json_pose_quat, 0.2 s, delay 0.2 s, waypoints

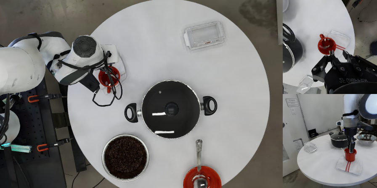R 435 158 137, 0 -2 -100, -65 76 -1, 38. Camera 547 -76 1386, 2 7 -100, 98 -22 1
{"arm": {"position": [0.435, 0.158, 0.137], "rotation": [0.003, 0.349, -0.937, 0.008], "gripper": 0.038}}

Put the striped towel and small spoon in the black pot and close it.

{"arm": {"position": [0.433, 0.146, 0.141], "rotation": [0.001, 0.357, -0.934, -0.003]}}
